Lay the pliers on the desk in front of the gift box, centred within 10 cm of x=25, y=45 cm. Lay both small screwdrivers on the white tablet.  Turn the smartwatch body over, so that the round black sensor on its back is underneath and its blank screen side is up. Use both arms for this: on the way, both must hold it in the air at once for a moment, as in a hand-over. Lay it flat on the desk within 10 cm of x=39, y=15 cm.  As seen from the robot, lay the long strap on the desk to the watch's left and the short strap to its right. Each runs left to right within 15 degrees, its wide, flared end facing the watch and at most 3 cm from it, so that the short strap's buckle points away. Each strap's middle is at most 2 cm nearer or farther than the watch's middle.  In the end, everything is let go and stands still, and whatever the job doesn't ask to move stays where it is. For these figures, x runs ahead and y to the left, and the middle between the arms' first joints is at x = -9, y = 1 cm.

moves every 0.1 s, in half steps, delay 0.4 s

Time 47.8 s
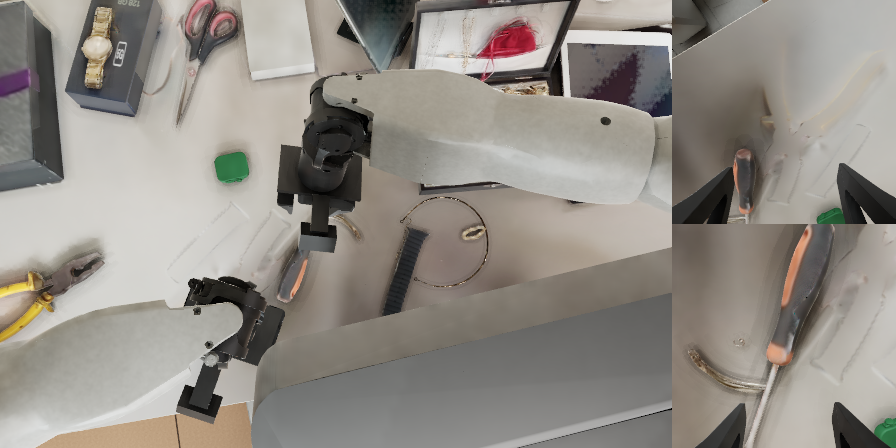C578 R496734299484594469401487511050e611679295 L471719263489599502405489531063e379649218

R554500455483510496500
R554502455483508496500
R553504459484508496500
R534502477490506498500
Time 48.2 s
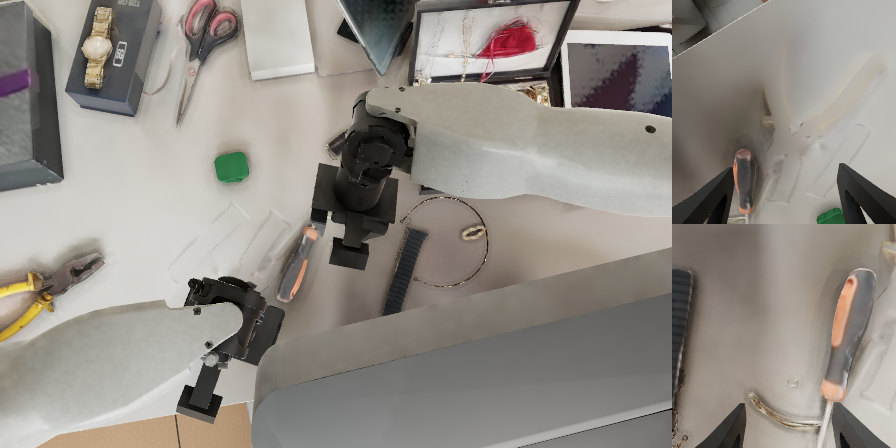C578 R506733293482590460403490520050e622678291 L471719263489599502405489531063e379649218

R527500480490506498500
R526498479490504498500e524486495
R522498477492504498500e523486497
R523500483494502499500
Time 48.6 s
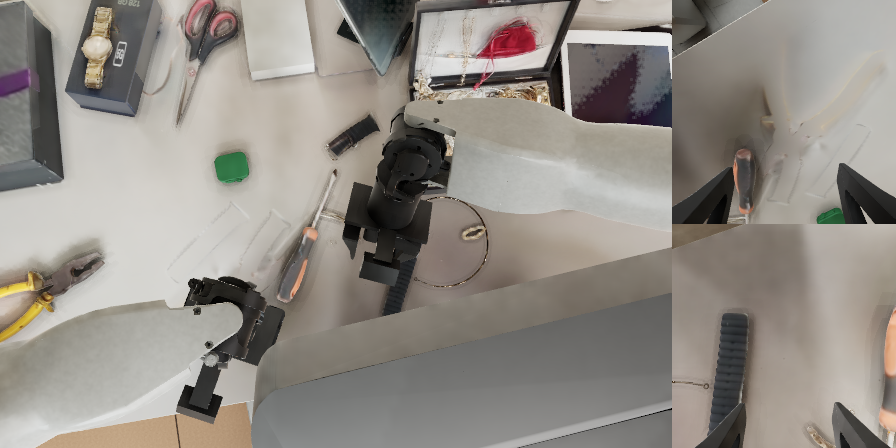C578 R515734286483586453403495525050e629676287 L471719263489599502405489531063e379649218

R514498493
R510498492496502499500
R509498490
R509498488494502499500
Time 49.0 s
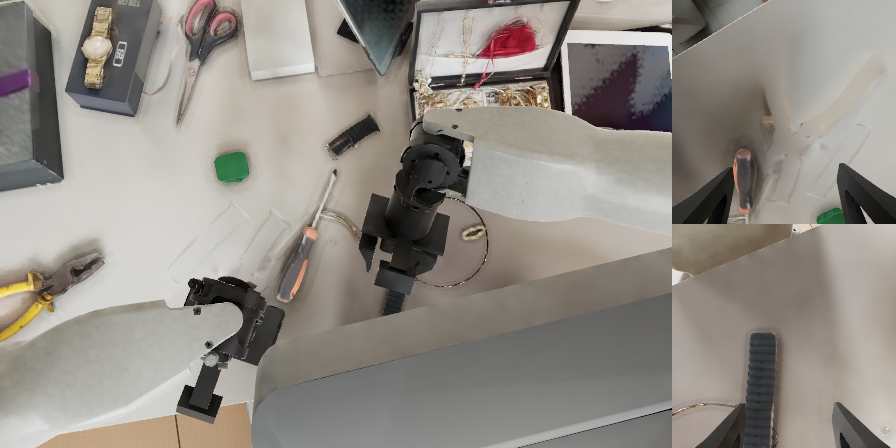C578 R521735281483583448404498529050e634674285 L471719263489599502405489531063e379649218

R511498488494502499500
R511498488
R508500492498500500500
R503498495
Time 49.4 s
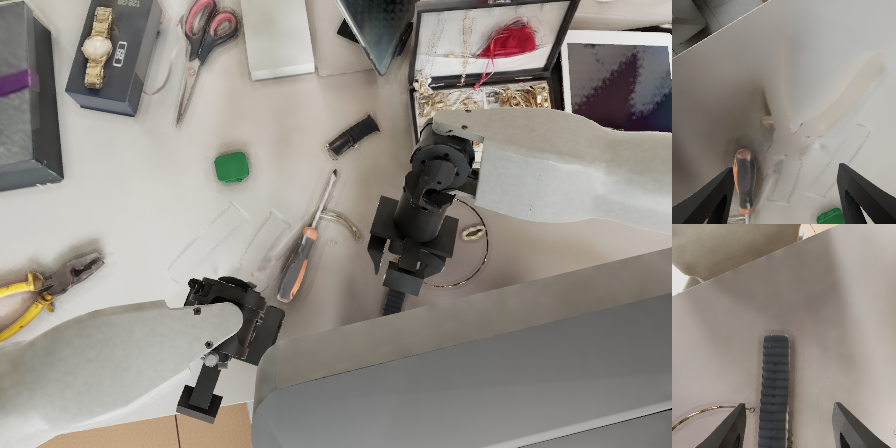C578 R522734280483583447405499530050e636673284 L471719263489599502405489531063e379649218

hold
R497498497
R497498497
R496498499
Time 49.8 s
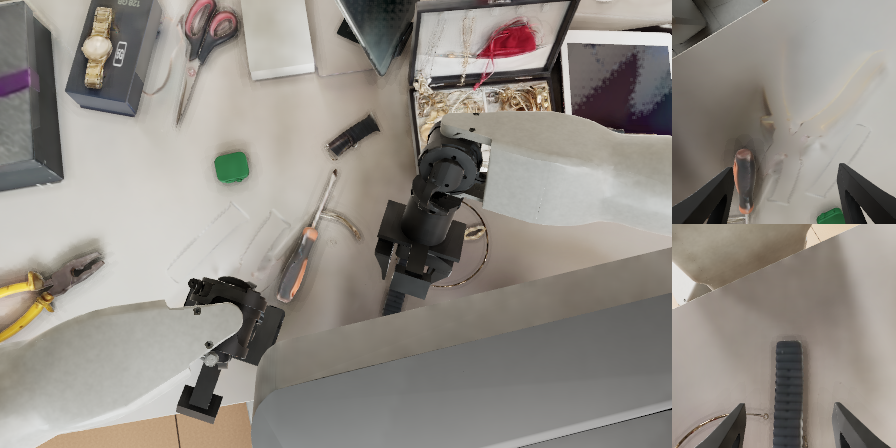C578 R524734279483582445405501531050e638673283 L471719263489599502405489531063e379649218

hold
R499512498
R499526496
R497546489
R494556482498502500500
R495550478
R496540483
R496526491
R495520495
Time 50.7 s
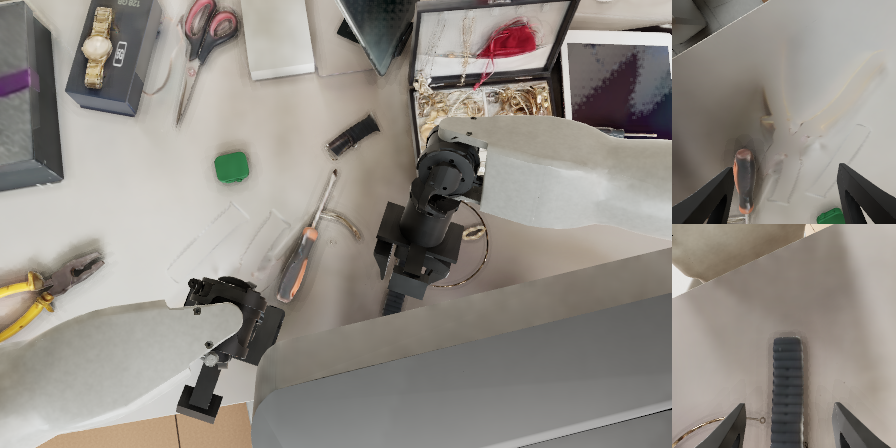C578 R524741278482582445405501532050e637674282 L471719263489599502405489531063e379649218

R498514493
R498512493
R499508494500498502460
R499508496500498500460
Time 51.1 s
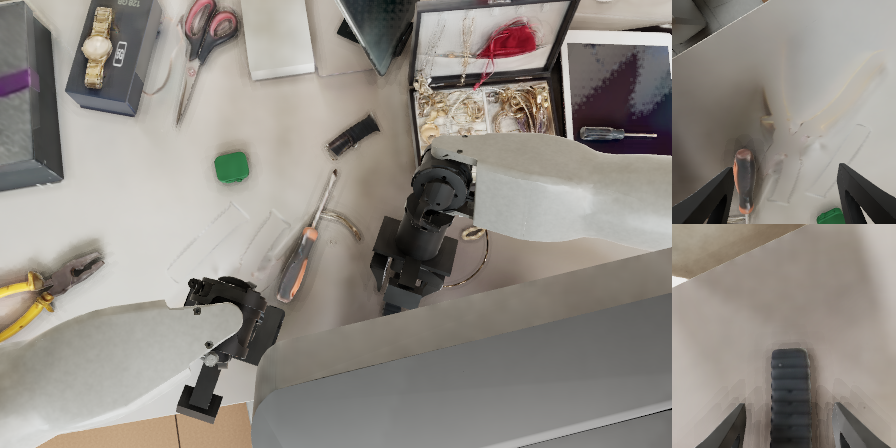C578 R523746276482581445405501533050e636677280 L471719263489599502405489531063e379649218

R497508497501500502463
R494508499501502502474
R494508499502502500474
R495508497502502500474
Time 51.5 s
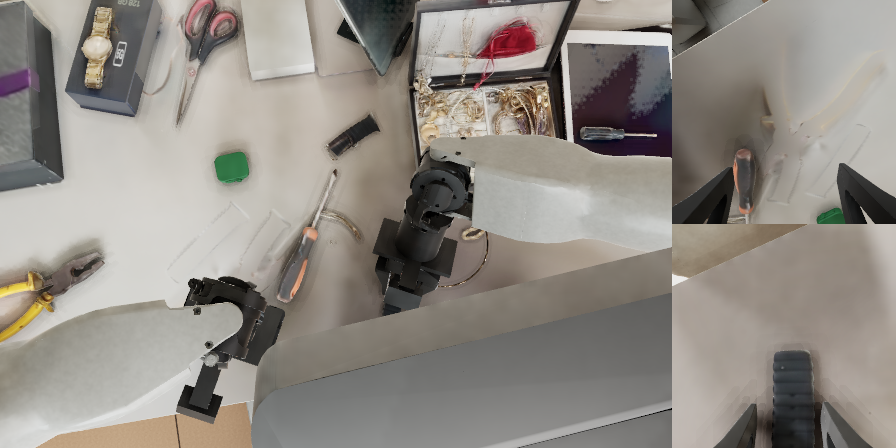C578 R524747275483581444405502531027e635677280 L471719263489599502405489531063e379649218

R497482505
R499458512
R504440519
R508434529
R505458524
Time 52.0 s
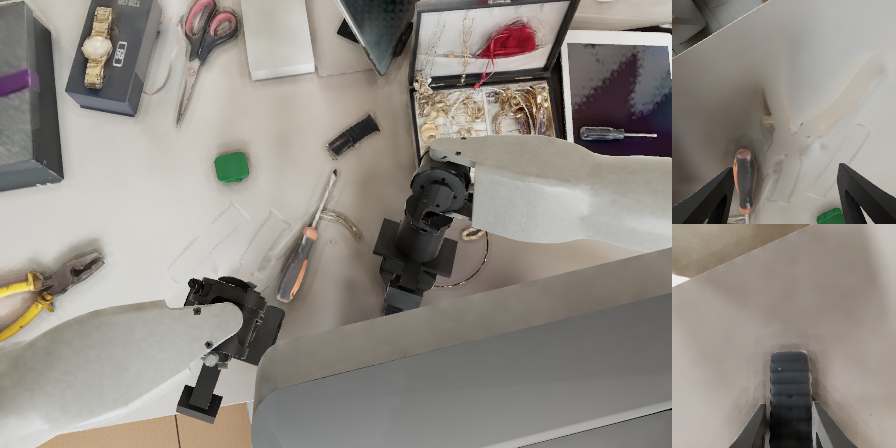C578 R524747275483581444405502532027e636676280 L471719263489599502405489531063e379649218

R502484509
hold
hold
hold
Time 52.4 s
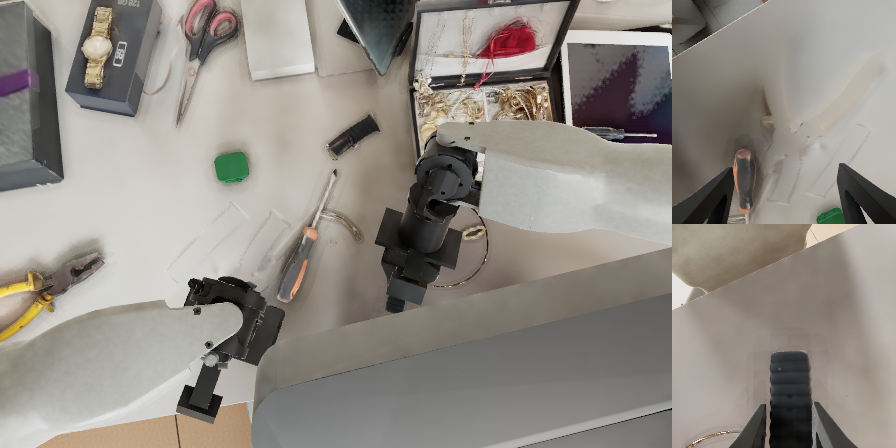C578 R524737278482581444405501532027e637674282 L471719263489599502405489531063e379649218

hold
hold
hold
R484498506500504500490
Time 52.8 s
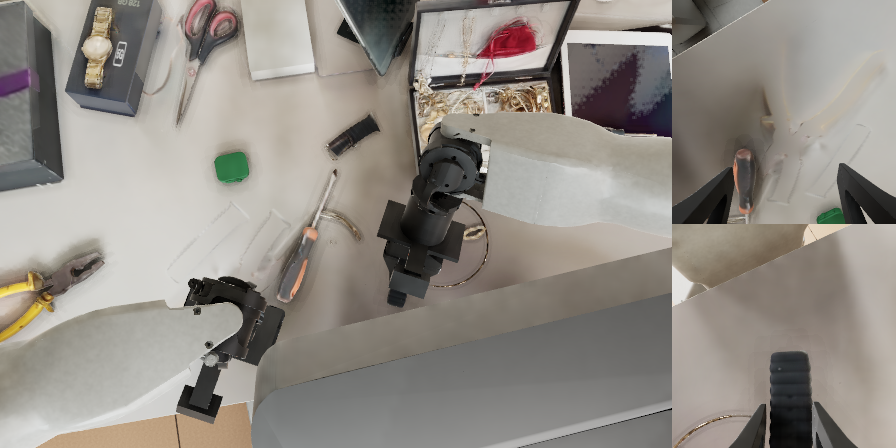C578 R524736279482581445405500532027e637673282 L471719263489599502405489531063e379649218

R470496513500508500490
R450492519500514502490
R439490522501516502490
R434488527501518502490
R434488527502518500490
R433488529502518500490
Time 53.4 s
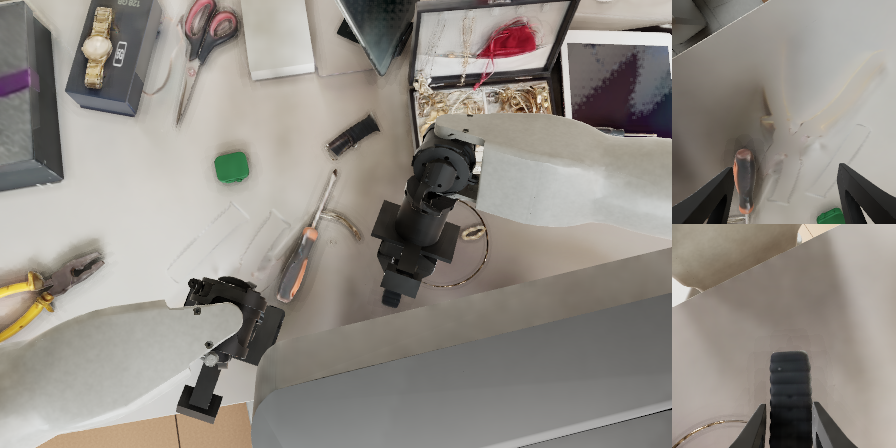C578 R520736279480581445407502536027e635675283 L471719263489599502405489531063e379649218

R433488529501518502490
R432488527501518502490
R434490525500518502490
R432490527501518502490
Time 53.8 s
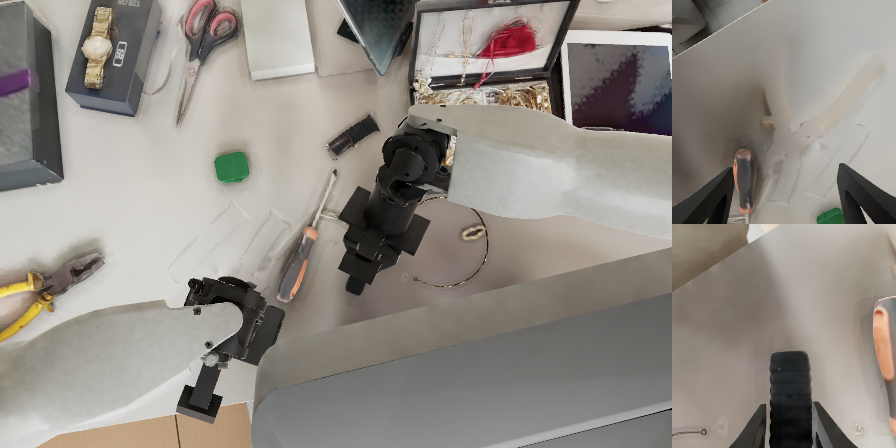C578 R510735283475581448412502547027e628679285 L471719263489599502405489531063e379649218

R431492529501518502490
R434494527502518500490
R434496527500518500490
R434498527501518502490
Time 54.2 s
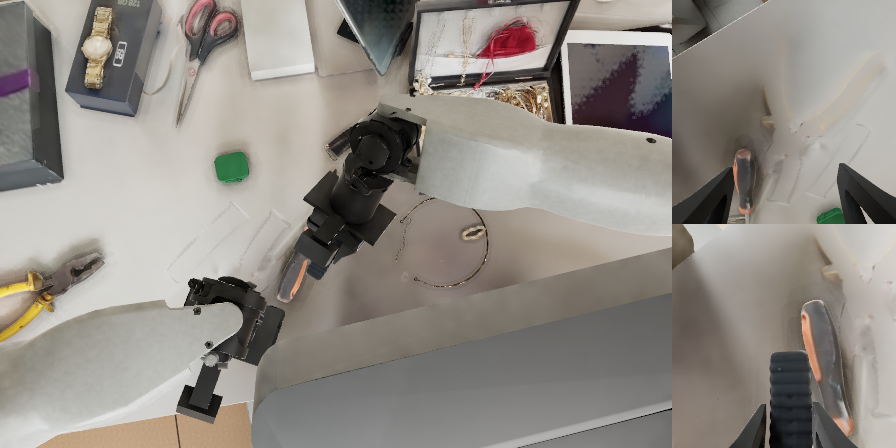C578 R496734289467581452419502559026e618683286 L471719263489599502405489531063e379649218

R433500529501518502490e444524493
R434502527501518502490e445524491
R433504523500518502490
R437506516498518500490
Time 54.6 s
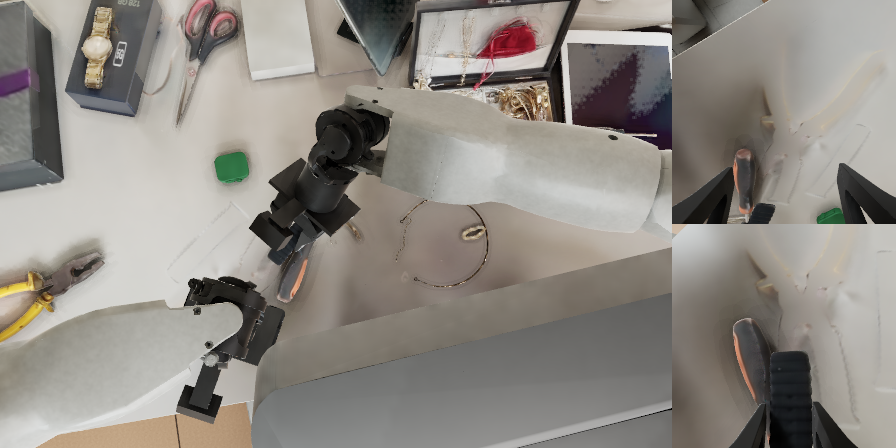C578 R485734293462582456426502568026e610686287 L471719263489599502405489531063e379649218

R436502519500518500490
R434498525500518502490
R434496527500518502490
R436498528500518502490
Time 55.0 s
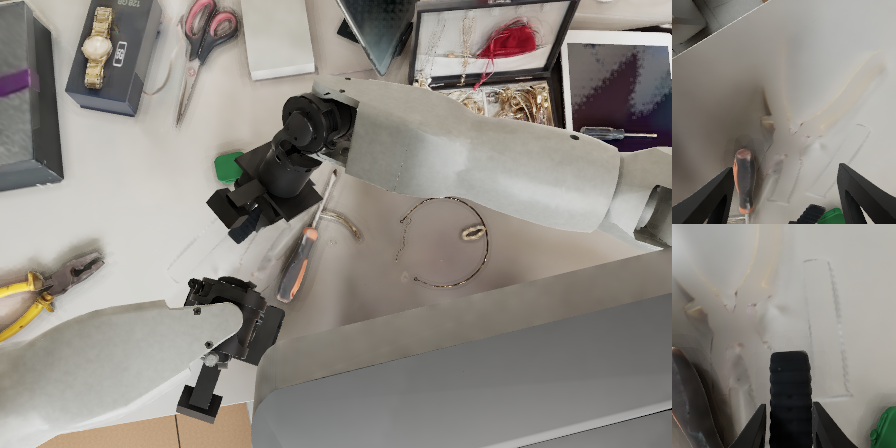C578 R471735299456582462437502578026e598690286 L471719263489599502405489531063e379649218

R435496523500518502490
R434496525500518502490
R434496525500518502490
R435500523500518502490
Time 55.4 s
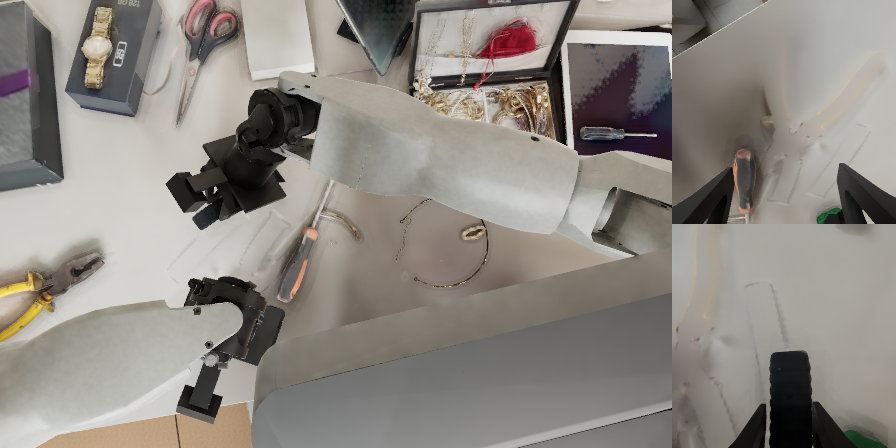C578 R459735304452582468448502585026e588692285 L471719263489599502405489531063e379649218

R435502521500518502490
R438512520500518502490
R440518516500518502490e440514467
R461514507500512502490e460512472
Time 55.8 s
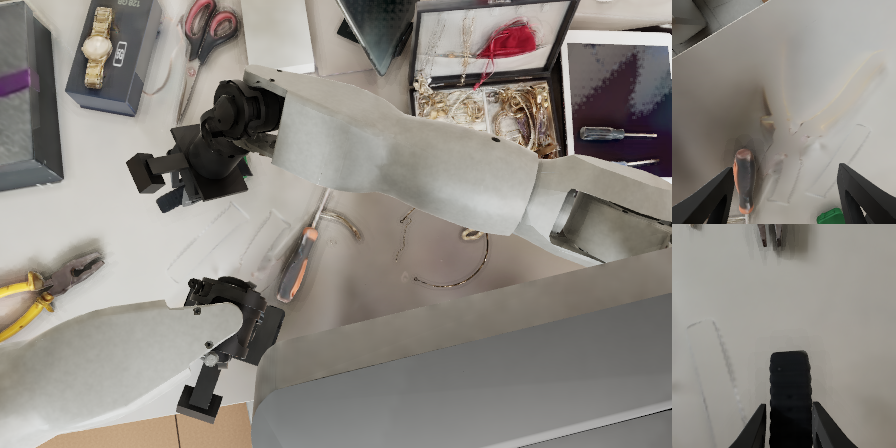C578 R447735310447581475459502591026e577694284 L471719263489599502405489531063e379649218

R472520495498508501490
R480526497500506502490
R483532502500508500490
R488524499
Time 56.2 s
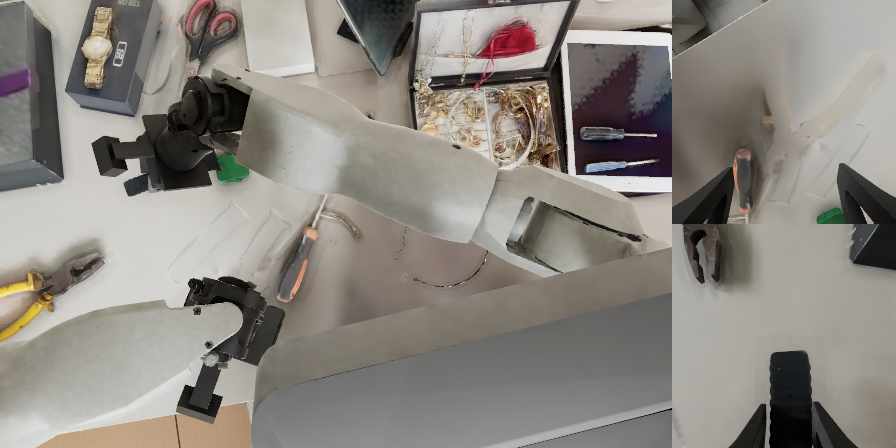C578 R437737314444581481469501595026e567695280 L471719263489599502405489531063e379649218

R491518502
R491512502
R493512502
R494514501
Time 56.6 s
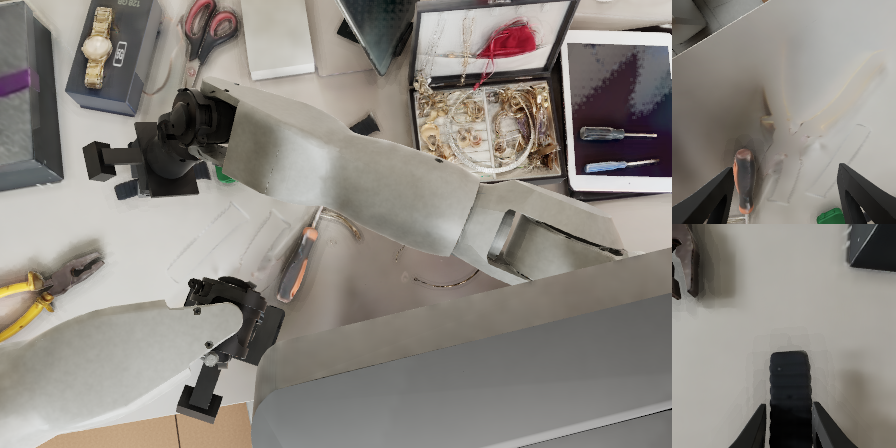C578 R434743313444581483474503597026e563697277 L471719263489599502405489531063e379649218

R496512501
R496508501
R496506501
R498506501501500502524
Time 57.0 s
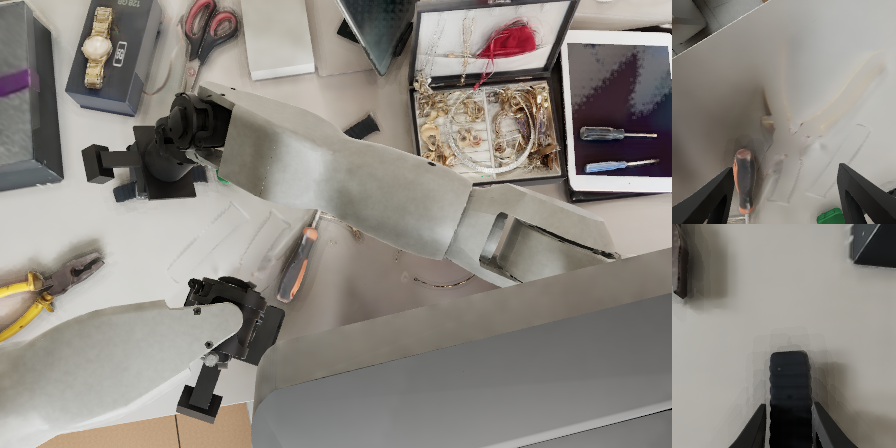C578 R432745313443581483474502597026e561697276 L471719263489599502405489531063e379649218

R500506502501500502524
R500504500500500500521
hold
hold
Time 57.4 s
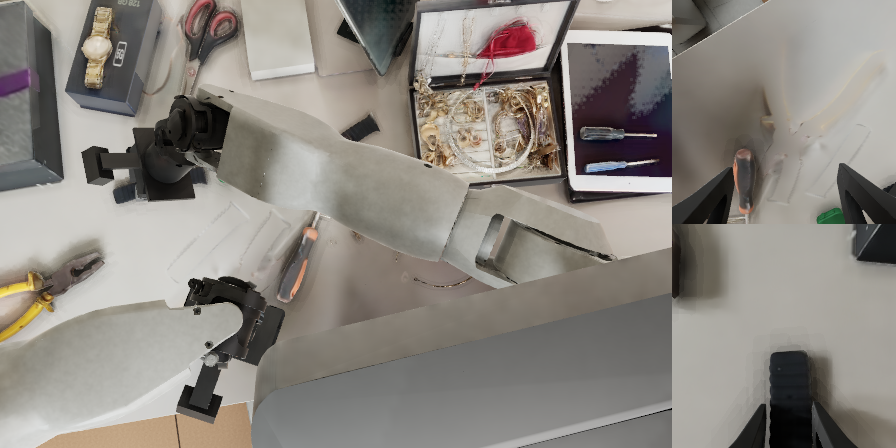C578 R432747313443580483474502597027e560697275 L471719263489599502405489531063e379649218

R499498504
R499498504
hold
R509472504
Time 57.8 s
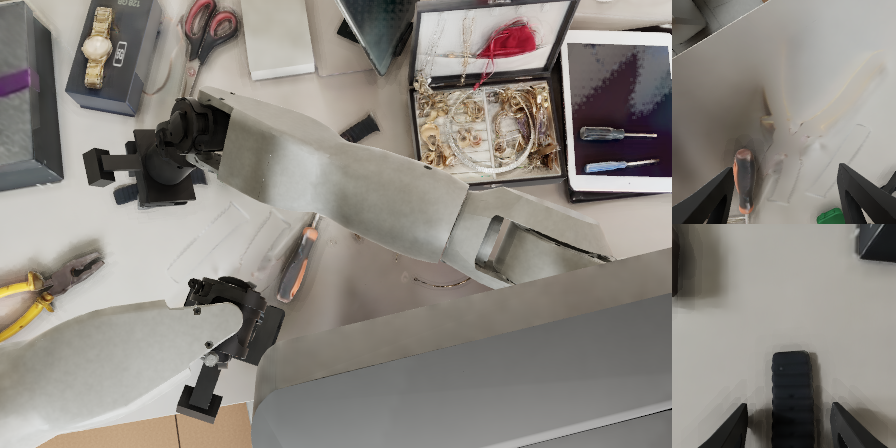C578 R432747313443580483474502596048e561697275 L471719263489599502405489531063e379649218

R517446506
R536430513505494495500
R557438528513488491500
R569458539515486487500
R571480538513488487500
R571498530512490484500
R572508528512490484500
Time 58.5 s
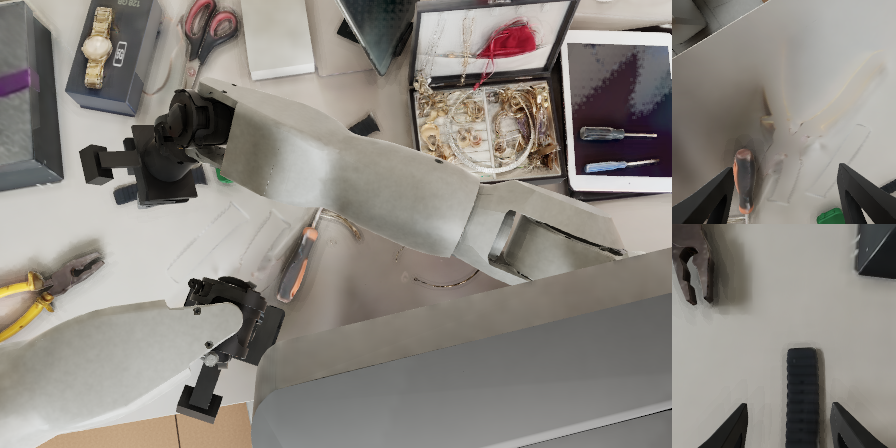C578 R435738312445581481471502596048e565696278 L471719263489599502405489531063e379649218

R570510525512488484500e544486523
R570508527512490484500e542486521
R568506527512490486500
R570506527510490484500
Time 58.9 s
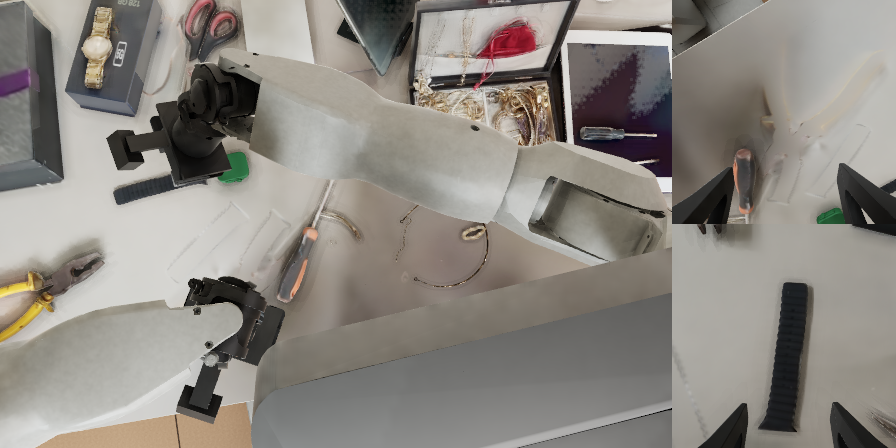C578 R448734318454588485462497593048e574691288 L471719263489599502405489531063e379649218

R571506530511492482500
R569502531512492482500
R570496527512492482500e538480520
R570494527512494482500e539480516
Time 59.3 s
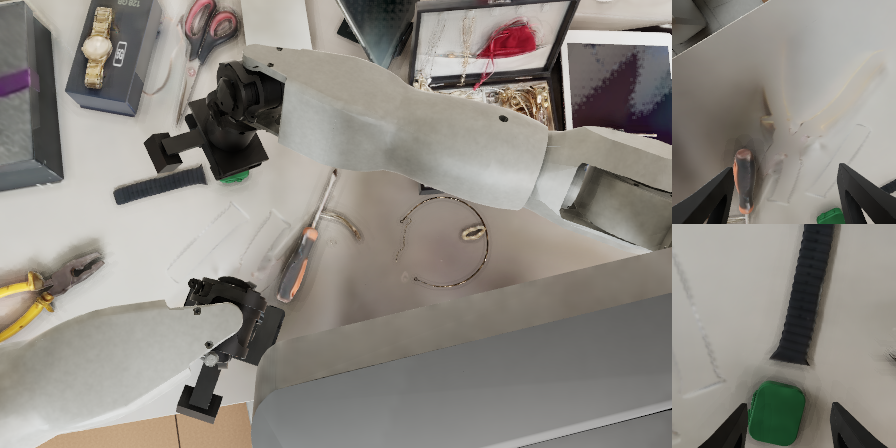C578 R461737321465593488455495589048e583688292 L471719263489599502405489531063e379649218

R569494523511494482500
R571494521511494480500
R569490529513496480500
R569490529511496480500
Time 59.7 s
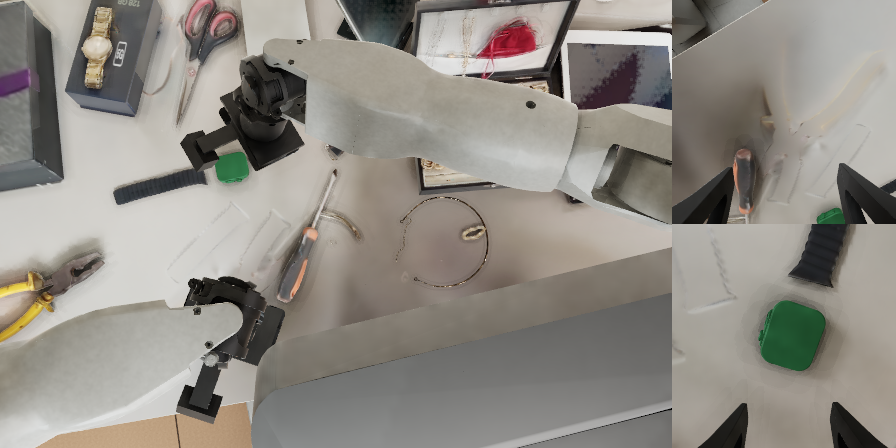C578 R476737326479598494448494585048e591683298 L471719263489599502405489531063e379649218

R570492525511496478500e531474518
R566492524511498478500e527474517
R542496514507498487500
R536496511505498489500
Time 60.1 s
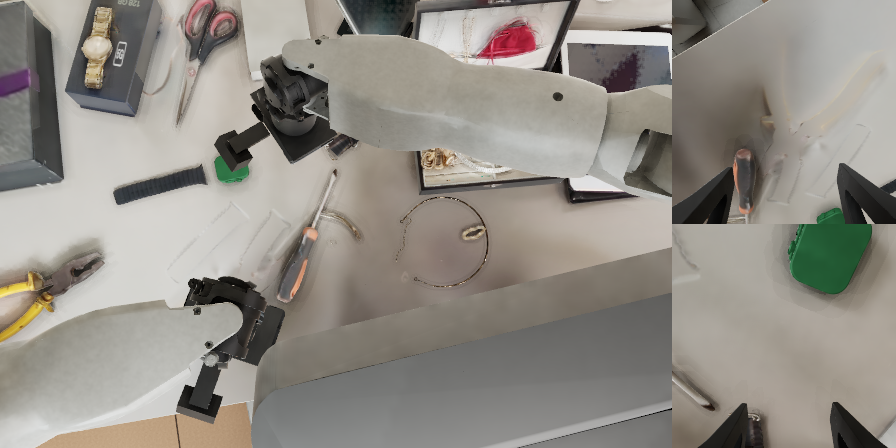C578 R488737329492600499444496583048e597678301 L471719263489599502405489531063e379649218

R536494513507500487500
R536494513507500487500
R528494513506500491500
R519496509503500495500
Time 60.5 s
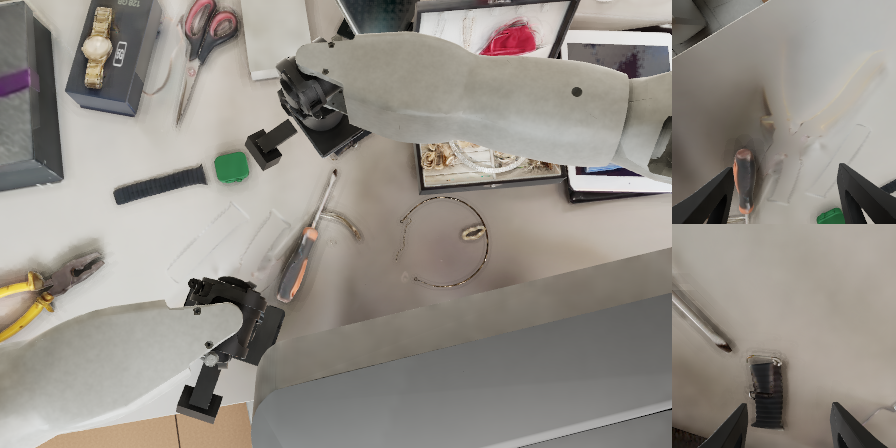C578 R499737332504600505442498582048e602674304 L471719263489599502405489531063e379649218

R515496506503500495500
R515498506503500495500
R517498506501500494500
R517496506502500492500e504478515
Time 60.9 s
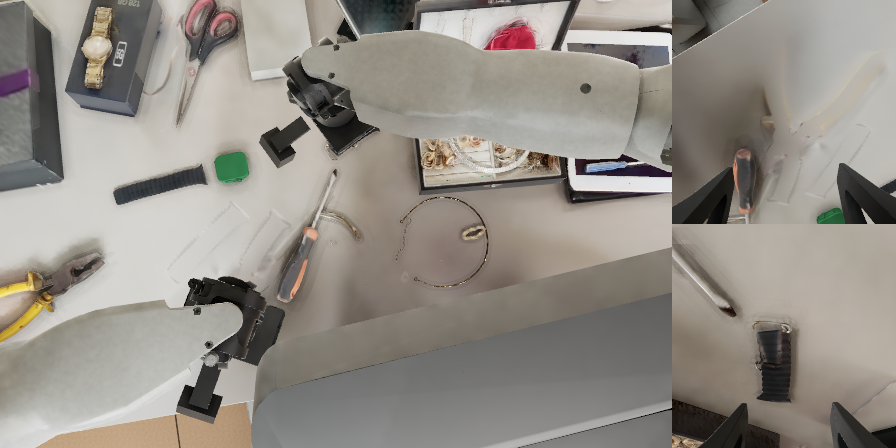C578 R505736334511599509442499581048e604671306 L471719263489599502405489531063e379649218

R519496509504500493500e506476518
R512494509
R508494508
R506498501
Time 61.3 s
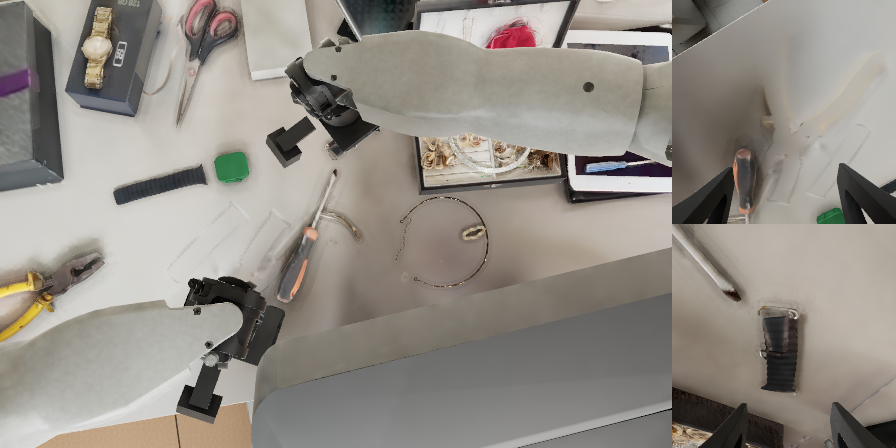C578 R507736334515598510442500581048e605669307 L471719263489599502405489531063e379649218

hold
hold
hold
R499512498
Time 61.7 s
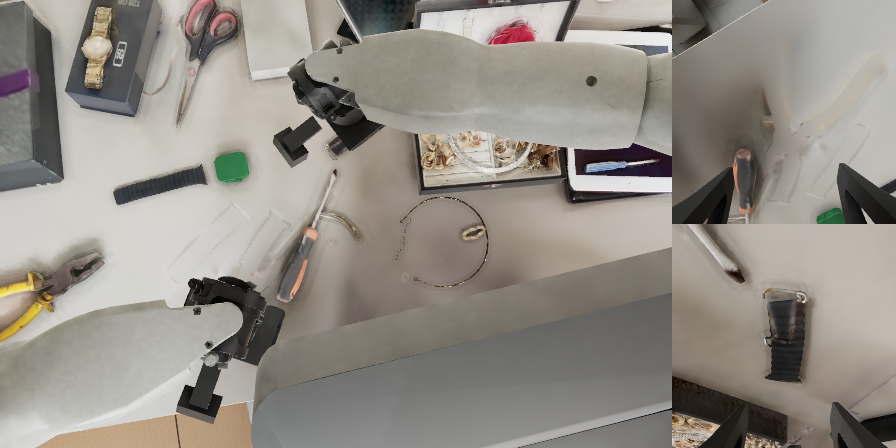C578 R510736335518598512442501581048e605667309 L471719263489599502405489531063e379649218

R497524495
R499540496500498498500
R503554495
R503550495
R505540495
R505526497
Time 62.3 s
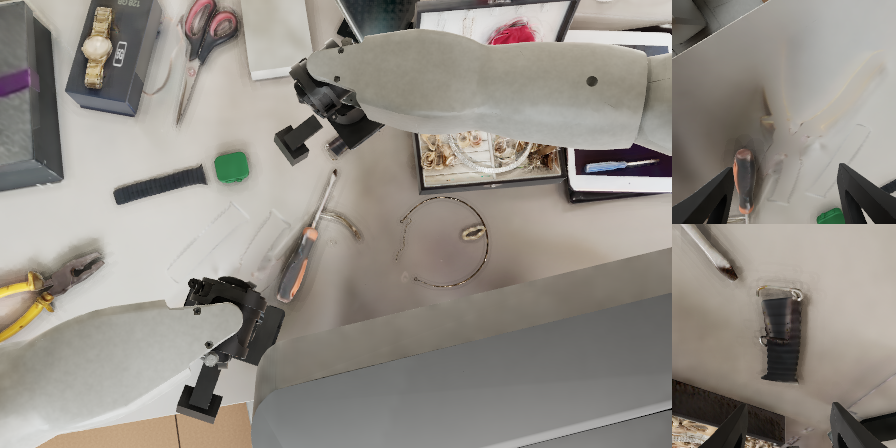C578 R510737336518598513442500582048e605668308 L471719263489599502405489531063e379649218

R500520498
R500516498
R499512498
R499508496498498500460
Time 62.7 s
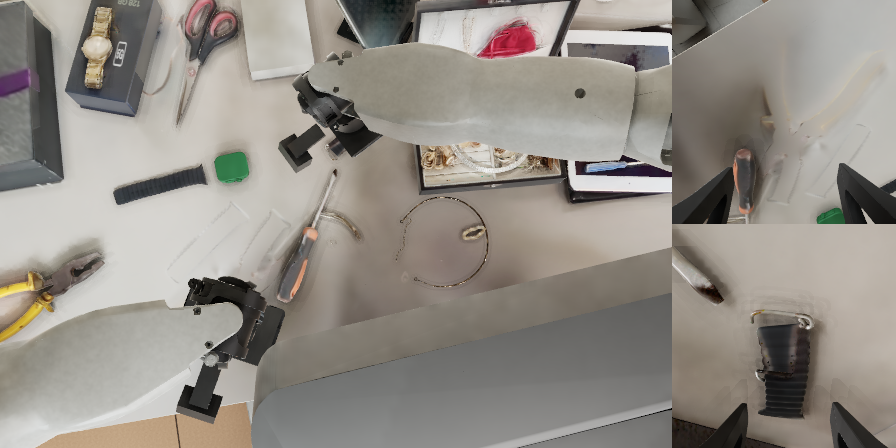C578 R511745336518597513442500581048e604671306 L471719263489599502405489531063e379649218

R499504496500498502460
R499504496500498502465
R501504496498500500471
R499504494498500500471
